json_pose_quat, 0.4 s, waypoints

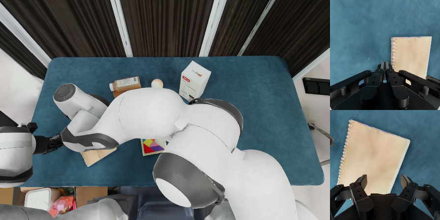R 362 333 59, -5 5 -100, 81 -58 -7, 70. L 299 478 36, 26 -37 -89, 52 -73 46, 2. Camera 123 11 856, 40 0 -92, 2 -100 0
{"right": {"position": [0.362, 0.333, 0.059], "rotation": [0.032, -0.889, -0.457, 0.012], "gripper": 0.070}, "left": {"position": [0.299, 0.478, 0.036], "rotation": [0.224, 0.926, 0.295, 0.069], "gripper": 0.002}}

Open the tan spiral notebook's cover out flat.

{"right": {"position": [0.364, 0.343, 0.039], "rotation": [0.027, -0.867, -0.496, 0.017]}, "left": {"position": [0.299, 0.477, 0.036], "rotation": [0.225, 0.926, 0.294, 0.070], "gripper": 0.000}}
